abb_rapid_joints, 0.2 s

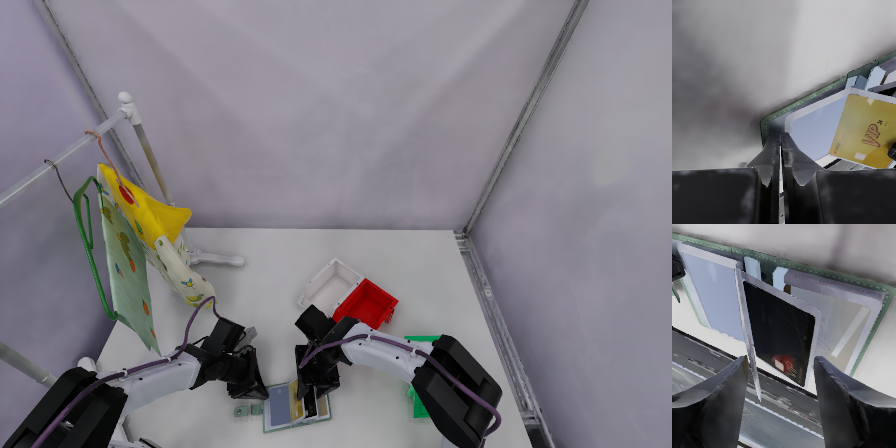R joints 49 104 65 -36 -18 41, 167 3 49, -9 39 -92, 16 -90 -40, 46. L joints -24 85 31 -16 26 -39, 176 119 15, 9 -53 -84, 15 -83 54, 0. Camera -59 -36 893, 68 -3 -73, -1 -100 3
T_ROB_R: MoveAbsJ [48.7,103.9,64.6,-36.5,-18.1,41.0], vmax, fine, tool0;
T_ROB_R: g_MoveTo 45.7;
T_ROB_L: MoveAbsJ [-24.3,85.0,30.5,-15.6,26.1,-38.8], vmax, fine, tool0;
T_ROB_L: g_MoveTo 0.0;

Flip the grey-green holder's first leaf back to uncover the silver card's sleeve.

T_ROB_R: MoveAbsJ [46.4,101.2,60.0,-30.5,-23.9,40.1], vmax, fine, tool0;
T_ROB_R: g_MoveTo 44.5;
T_ROB_L: MoveAbsJ [-24.6,84.8,30.0,-15.7,25.2,-39.4], vmax, fine, tool0;
